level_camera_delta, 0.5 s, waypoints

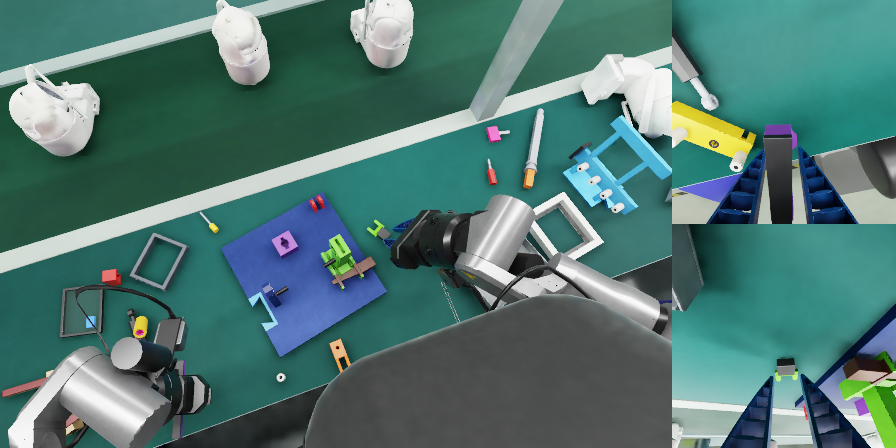R 108 841 274, -37 87 32, -66 0 -75, 26. L -250 822 -21, 0 100 0, 100 0 6, 30. Camera 878, 0 94 33, 100 0 0

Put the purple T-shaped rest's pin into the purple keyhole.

R500500500500500500499 L500509500500500500495
